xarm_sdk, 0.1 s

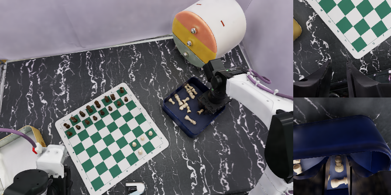R 368 -280 21, 5 -17 -98, -93 -37 1, 27. L 183 230 154, 56 -14 -82, -25 -97 0, 24. Camera 144 2 754, 39 -7 -92, -18 -98 0
right.set_servo_cartesian([367.9, -279.8, 20.9, 179.3, -10.0, -68.2])
right.set_gripper_position(249)
left.set_servo_cartesian([182.6, 230.1, 154.1, -179.8, -34.9, -14.6])
left.set_gripper_position(224)

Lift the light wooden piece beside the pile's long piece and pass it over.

right.set_servo_cartesian([370.2, -277.1, 23.0, 180.2, -9.4, -66.9])
right.set_gripper_position(271)
left.set_servo_cartesian([182.5, 230.1, 154.3, -179.8, -34.9, -14.5])
left.set_gripper_position(236)
